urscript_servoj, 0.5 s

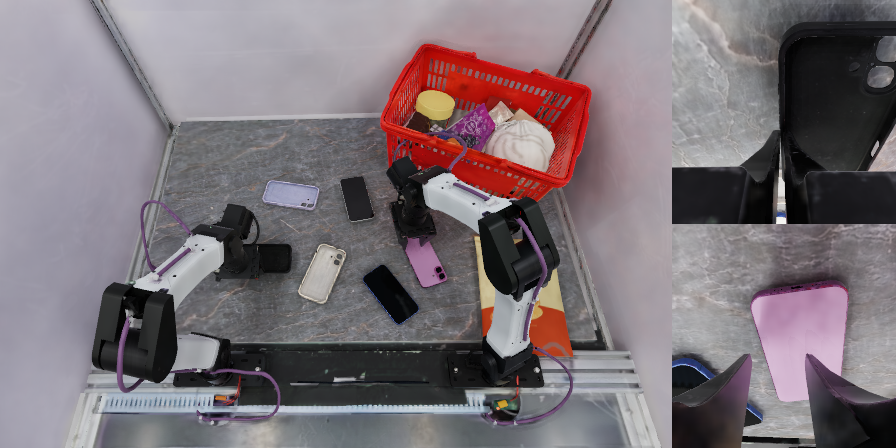R joints 27 110 77 -50 4 16, 306 -146 44, 13 0 -99, 19 -98 2, 40. L joints -13 77 41 -46 -6 -102, 227 237 44, 15 7 -99, 99 -1 15, 1. Camera -155 11 968, 49 3 -87, 1 -100 -3
servoj([0.4721, 1.9269, 1.3448, -0.8764, 0.0731, 0.2866]) # right
rq_move(132) # right
servoj([-0.2231, 1.3425, 0.7096, -0.7965, -0.1089, -1.7727]) # left
rq_move(252) # left

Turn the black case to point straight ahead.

servoj([0.4087, 1.8541, 1.2508, -0.7715, 0.0225, 0.0875]) # right
rq_move(0) # right
servoj([-0.1793, 1.3122, 0.8424, -0.7627, -0.0716, -1.1325]) # left
rq_move(255) # left
